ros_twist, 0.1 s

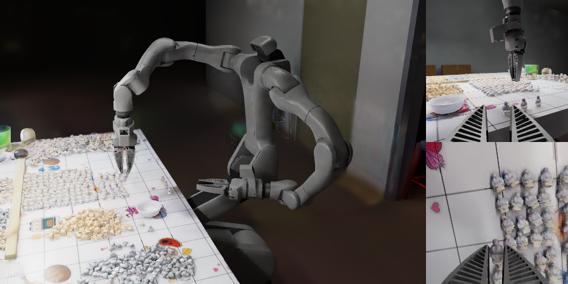R 286 -101 68, 3 -7 -100, 99 -11 4, 20. L 21 113 59, 89 -45 2, -45 -89 0, 32. Base. Camera 467 1606 805, -30 -89 -34, -95 31 0

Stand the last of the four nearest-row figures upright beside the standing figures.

right_twist: {linear: {x: 0.041, y: 0.074, z: 0.036}, angular: {x: 0.57, y: -0.47, z: -0.57}}
right_gripper: {position: 0.018}
left_twist: {linear: {x: 0.000, y: 0.000, z: 0.000}, angular: {x: 0.00, y: 0.00, z: 0.00}}
left_gripper: {position: 0.033}
cmd_vel: {linear: {x: 0.000, y: 0.000}, angular: {z: 0.00}}
